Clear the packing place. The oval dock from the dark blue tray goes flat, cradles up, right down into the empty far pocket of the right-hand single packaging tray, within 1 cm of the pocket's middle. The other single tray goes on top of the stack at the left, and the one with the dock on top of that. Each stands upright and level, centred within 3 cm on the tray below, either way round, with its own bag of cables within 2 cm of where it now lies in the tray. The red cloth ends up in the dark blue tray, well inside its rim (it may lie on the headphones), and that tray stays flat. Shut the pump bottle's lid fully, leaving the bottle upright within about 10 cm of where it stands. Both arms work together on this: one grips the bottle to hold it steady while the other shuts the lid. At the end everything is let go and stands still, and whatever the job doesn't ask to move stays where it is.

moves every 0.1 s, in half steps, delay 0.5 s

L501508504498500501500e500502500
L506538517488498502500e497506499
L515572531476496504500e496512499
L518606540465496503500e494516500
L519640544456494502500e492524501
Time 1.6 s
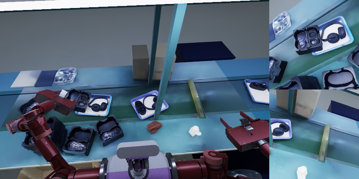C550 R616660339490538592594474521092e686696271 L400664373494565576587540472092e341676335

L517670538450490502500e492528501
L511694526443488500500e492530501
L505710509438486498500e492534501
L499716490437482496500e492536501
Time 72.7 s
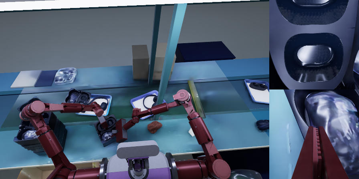C550 R450785362438578492488501599000e574678377 L431787389508600499552496415092e374652346

L503514503
Re508514506 L501514502
Re508514506 L500508500
hold
L500500500500500500460
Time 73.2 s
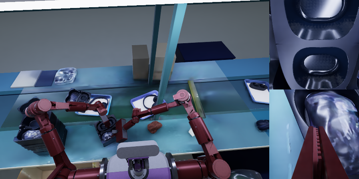C550 R450785362438578492488501599000e574678377 L433788392501600501552500415092e380651347

L500500500500500500460
L500500500500500500460
L500500500500500500460
L500500500500500500460
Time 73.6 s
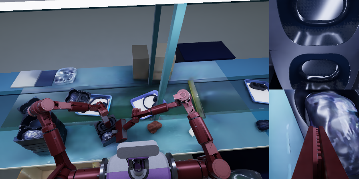C550 R449785362438578492487500599000e575679378 L433790392501600501552500415092e382652349

L500494500
L500488500
L500484500
L500482500
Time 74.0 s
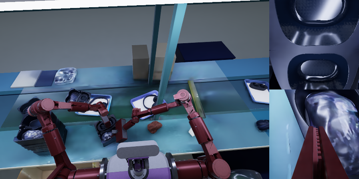C550 R449785362438578492487500599000e575680378 L433790392501600501552500415082e382652348

L500476500
Re508514506 L500472500
Re511518507 L500472500
L500478500
R500488500 L501468502
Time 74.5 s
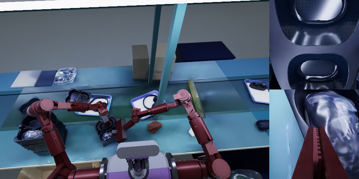C550 R449785362438578492487500599000e575680378 L433787392501600500553500415082e381651347

R500474500 L501454502
R503470501500500500540 L501470502502466499490
R504468501500500500540 L500492500499432498490
R504478501500500500540 L500498500500446500490
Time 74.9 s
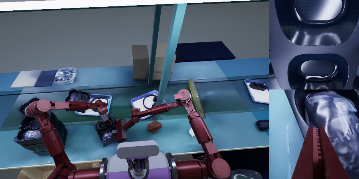C550 R449785362438578492487500599000e576681378 L433782392500600500553500415082e380648345

R507480502500500500540e518498502 L500498500500448500490
R511476501500500500540e522498503 L498500501500434500490
R509476501501502502519 L501498502500442500490
R511478502 L501498502500444500490
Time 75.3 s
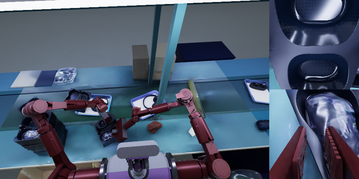C550 R451781361439579492487501599039e578680378 L433777392502600501572499431082e381644342

R511476502 L500500500500434500490
R510478503 L500500500500444500490
R511478501 L500498500500444500490
R513476502 L500498500500432500490
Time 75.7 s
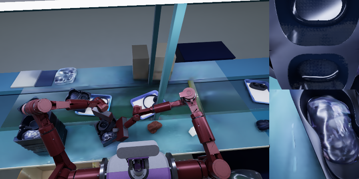C550 R453777361439579492488501599091e581678378 L433777392501600500594499467082e388640340

R510478503 L501498502500442500490
R510478503 L499500503499444498490e504500501
R511476501 L498500501499436498490e498502501
R511478501 L500500500498444501490
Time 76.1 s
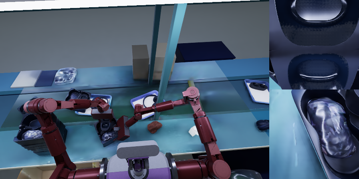C550 R456772362439579492488500599091e585675378 L433777392501600500598499519082e397636339

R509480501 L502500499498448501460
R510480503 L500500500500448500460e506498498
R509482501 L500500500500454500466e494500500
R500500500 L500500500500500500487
